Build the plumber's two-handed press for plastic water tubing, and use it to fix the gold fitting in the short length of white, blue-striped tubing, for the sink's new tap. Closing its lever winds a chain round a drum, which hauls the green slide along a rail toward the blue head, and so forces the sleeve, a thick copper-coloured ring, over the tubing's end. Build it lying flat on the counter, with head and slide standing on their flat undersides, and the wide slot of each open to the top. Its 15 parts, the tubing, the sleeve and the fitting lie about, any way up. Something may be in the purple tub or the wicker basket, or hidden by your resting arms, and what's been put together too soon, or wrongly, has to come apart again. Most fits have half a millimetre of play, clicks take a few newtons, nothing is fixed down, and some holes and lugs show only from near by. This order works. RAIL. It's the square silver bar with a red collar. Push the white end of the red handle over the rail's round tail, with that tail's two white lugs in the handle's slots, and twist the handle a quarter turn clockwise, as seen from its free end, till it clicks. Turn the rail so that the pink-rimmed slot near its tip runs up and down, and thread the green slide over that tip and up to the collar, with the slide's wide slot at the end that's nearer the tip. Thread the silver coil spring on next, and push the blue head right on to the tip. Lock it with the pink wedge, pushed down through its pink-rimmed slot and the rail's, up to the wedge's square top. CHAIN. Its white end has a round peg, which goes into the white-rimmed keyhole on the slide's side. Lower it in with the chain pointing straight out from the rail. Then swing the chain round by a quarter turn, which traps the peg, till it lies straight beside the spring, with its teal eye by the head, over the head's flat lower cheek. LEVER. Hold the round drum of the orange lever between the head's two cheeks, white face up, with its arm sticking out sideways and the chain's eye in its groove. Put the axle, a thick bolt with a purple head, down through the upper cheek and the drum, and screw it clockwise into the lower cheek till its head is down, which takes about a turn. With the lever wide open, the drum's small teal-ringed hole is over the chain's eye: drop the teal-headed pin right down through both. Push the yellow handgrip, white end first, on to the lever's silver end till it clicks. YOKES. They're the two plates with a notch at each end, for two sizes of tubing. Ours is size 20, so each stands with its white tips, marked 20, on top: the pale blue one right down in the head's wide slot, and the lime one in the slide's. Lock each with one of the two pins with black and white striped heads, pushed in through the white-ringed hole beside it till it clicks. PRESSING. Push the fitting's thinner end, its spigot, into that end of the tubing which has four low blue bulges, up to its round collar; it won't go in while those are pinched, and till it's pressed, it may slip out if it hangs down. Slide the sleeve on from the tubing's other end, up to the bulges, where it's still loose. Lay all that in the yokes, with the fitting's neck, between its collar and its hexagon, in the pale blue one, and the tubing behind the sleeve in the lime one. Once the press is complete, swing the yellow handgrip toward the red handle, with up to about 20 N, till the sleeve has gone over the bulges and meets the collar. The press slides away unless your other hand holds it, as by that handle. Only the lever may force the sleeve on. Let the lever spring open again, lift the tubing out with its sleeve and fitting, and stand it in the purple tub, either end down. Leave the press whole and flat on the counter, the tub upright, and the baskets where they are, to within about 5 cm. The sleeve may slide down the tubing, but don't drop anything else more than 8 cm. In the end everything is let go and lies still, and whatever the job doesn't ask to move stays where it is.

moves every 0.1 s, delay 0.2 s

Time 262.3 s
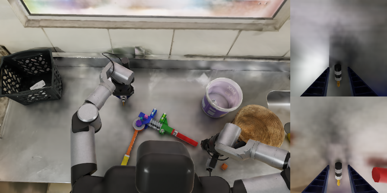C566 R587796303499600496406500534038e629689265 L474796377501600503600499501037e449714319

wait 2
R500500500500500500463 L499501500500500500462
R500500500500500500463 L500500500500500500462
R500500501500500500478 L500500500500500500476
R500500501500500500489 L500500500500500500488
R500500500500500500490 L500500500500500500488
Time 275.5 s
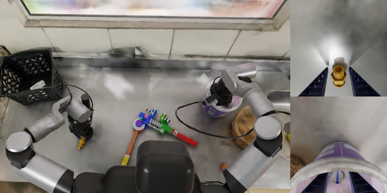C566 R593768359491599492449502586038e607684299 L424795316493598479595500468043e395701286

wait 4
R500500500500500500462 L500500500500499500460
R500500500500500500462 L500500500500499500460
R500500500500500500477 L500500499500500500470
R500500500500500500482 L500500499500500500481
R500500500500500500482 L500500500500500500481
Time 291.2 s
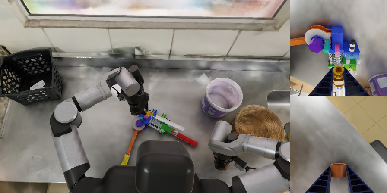C566 R606788281540585464432501426029e626689275 L506770345527595487546499589020e433698316

R487485503504525497490
R484489505504529497490
R483491506504532496490
R482492507503533496490
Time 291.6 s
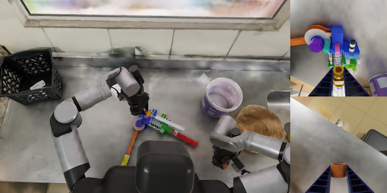C566 R601781280529585456411507455029e626686274 L506770345527595487546499589020e433698316

R480493507503533496490
R479493509502533496490
R479492510501532496490
R478493513500532495490
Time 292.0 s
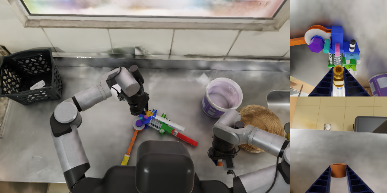C566 R594779282513585449401513497029e626686274 L506770345527595487546499589020e433698316

R477493513500533495490
R477493515499533495490
R478492516498532496490
R477492518497532496490
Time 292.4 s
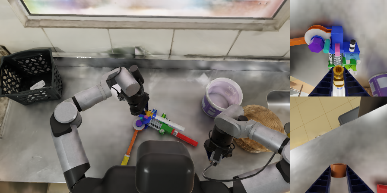C566 R585776287493584447413521544029e625686276 L506770345527595487546499589020e433698316

R477492519496532496490
R477492520495532496490
R477491521494532496490
R477491522493532497490
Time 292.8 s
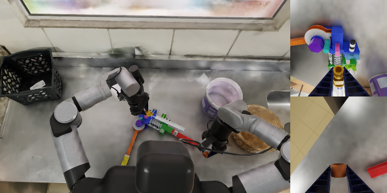C566 R574773295471582450450531581029e624686278 L506770345527595487546499589020e433698316

R478491523493532497490
R479491525491532497490
R478491526490531498490
R480491527490530499490
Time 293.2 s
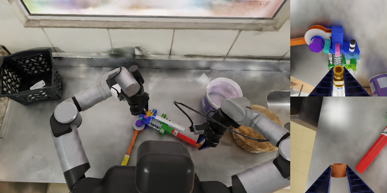C566 R565769304453578459494543590029e623686280 L506770345527595487546499589020e433698316

R481491526490529500490
R485493522491524500490
R487495519492520500490
R491496513495514500490
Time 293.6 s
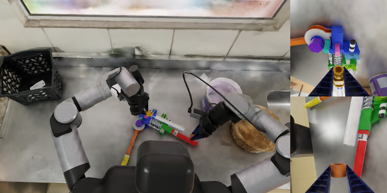C566 R558766315439573471529556578029e622686282 L506770345527595487546499589020e433698316

R494497509497508500490
R497498504498504501490
R498499502
hold
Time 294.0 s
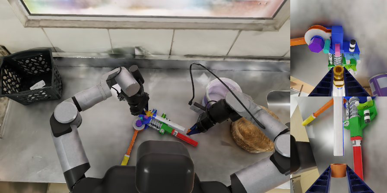C566 R556765319435572476540560570029e621687283 L506770345527595487546499589020e433698316

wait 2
R497499501
R495500502
R493500503500501502490
R492499504
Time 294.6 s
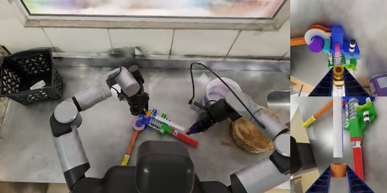C566 R555765319434571476540560569029e621687284 L506770345527595487546499589020e433698316

R494500503
R493499503
R494499503
R493498504
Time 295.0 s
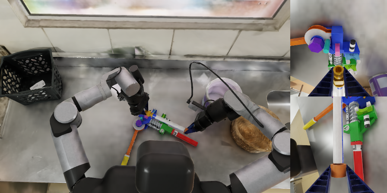C566 R552765320433570476540561568029e620687285 L506770345527595487546499589020e433698316

R494498503
R496498503
R498499502
R498498501
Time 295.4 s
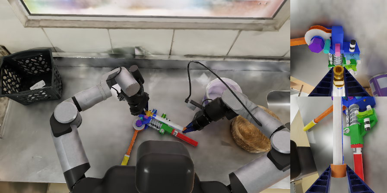C566 R551766321433570476540561569029e620688286 L506770345527595487546499589020e433698316

R498498500
R498498501
R499498501
hold
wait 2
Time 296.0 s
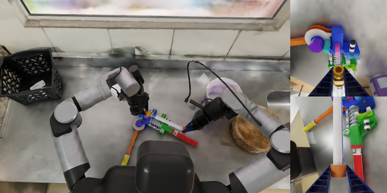C566 R550765322433570476540561569029e619688287 L506770345527595487546499589020e433698316

R495500502
R490501504
R482501509
R478502512
R475502512
R476502512
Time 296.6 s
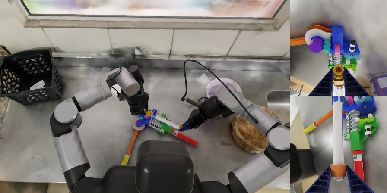C566 R544766325433570476539561569029e616688291 L506770345527595487546499589020e433698316

R476501512
R476501513
R476502513e485511515
R476502513e485511515
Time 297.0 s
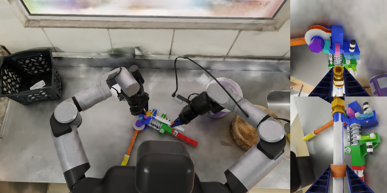C566 R534766330433570476539561569029e610690298 L506770345527595487546499589020e433698316

R476502512
R476502512
R478501512
R480501511
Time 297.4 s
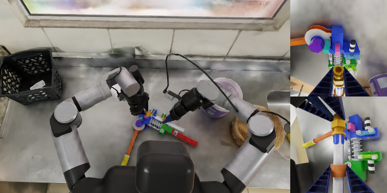C566 R524767335433570476539561569029e604693303 L506770345527595487546499589020e433698316

R487501507
R493500504
R498500502
hold
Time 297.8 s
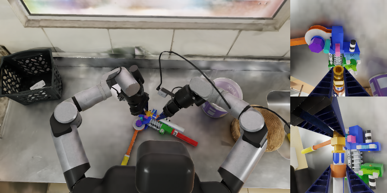C566 R519768337433570476539561569029e599694307 L506770345527595487546499589020e433698316

hold
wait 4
R500500500499500500514
R500500500499500500514
R500500500500500500512
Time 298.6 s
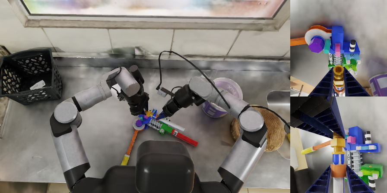C566 R519768338433570476540561569030e599694307 L506770345527595487546499589020e433698316

hold
hold
hold
hold
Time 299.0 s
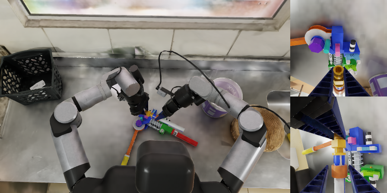C566 R518767338433570476539561569042e599694307 L506770345527595487546499589020e433698316

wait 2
R502497501
R503494501
R505486503
R506480504
R508472506
R510468505
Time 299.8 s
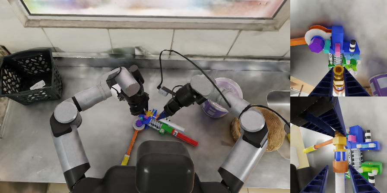C566 R521763338433570475540561568042e600692306 L506770345527595487546499589020e433698316

R511470498500498500500 L500500502
R512474491499497500500 L501501503500501501490
R513483477497494499500 L503502507500501502490
R514490466496491498500 L504503511501501503490
